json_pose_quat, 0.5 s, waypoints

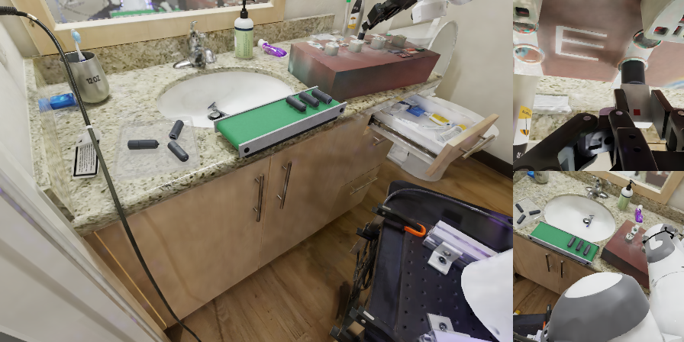R 679 394 138, 31 56 -76, -87 48 0, 23. Camera -309 314 354, 65 30 -70, 45 -89 4
{"arm": {"position": [0.679, 0.394, 0.138], "rotation": [0.296, -0.477, 0.809, 0.173], "gripper": 0.023}}

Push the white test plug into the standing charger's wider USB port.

{"arm": {"position": [0.679, 0.393, 0.137], "rotation": [0.292, -0.476, 0.810, 0.176], "gripper": 0.035}}
